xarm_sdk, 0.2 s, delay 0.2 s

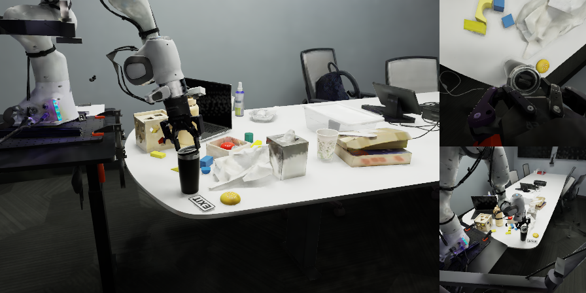R 418 -326 153, 19 -14 -97, 76 -60 24, 70. Camera 231 -1378 559, 25 90 -35, 96 -27 0
arm.set_servo_cartesian([417.9, -325.8, 153.3, 166.2, -0.2, 52.0])
arm.set_gripper_position(671)

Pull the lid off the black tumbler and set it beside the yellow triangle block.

arm.set_servo_cartesian([417.3, -324.8, 173.2, 166.8, -0.1, 51.6])
arm.set_gripper_position(556)
